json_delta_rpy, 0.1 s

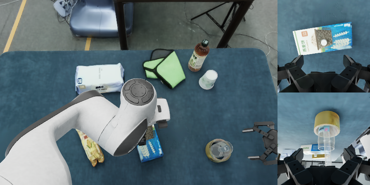R 261 -444 146, 4 77 -64, -100 2 -4, 85. L 335 -51 174, 0 0 -100, -99 -10 0, 85. Camera 167 -51 885, 40 0 -92, -4 -100 -1

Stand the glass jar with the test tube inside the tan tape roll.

{"right": {"rotation": {"roll": 0.0, "pitch": -0.2, "yaw": -0.1}}}
